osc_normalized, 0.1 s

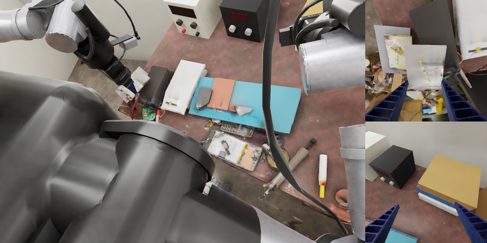R 448 -322 224, 79 21 -57, 27 -96 2, 103. L 286 188 104, 0 0 -100, -37 -93 0, 62. Camera 16 -334 705, 28 43 -86, 32 -88 -34

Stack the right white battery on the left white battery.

[0.000, 0.000, 0.000, 0.000, 0.000, 0.000, -1.00, 0.045, 0.097, -0.004, 0.006, -0.002, -0.029, 0.05]
